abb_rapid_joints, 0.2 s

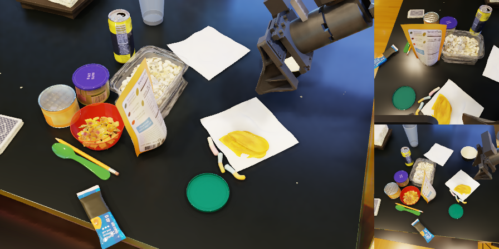R joints 0 72 71 -41 0 1, 336 0 232, 74 -1 -67, -1 -100 0, 74. Camera 316 539 712, 19 -62 -76, -95 -30 0
MoveAbsJ [0.0,72.2,71.5,-41.5,0.4,0.7], vmax, fine, tool0;
g_MoveTo 73.6;

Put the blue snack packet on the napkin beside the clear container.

MoveAbsJ [2.0,73.7,71.1,-39.8,2.2,2.4], vmax, fine, tool0;
g_MoveTo 65.6;
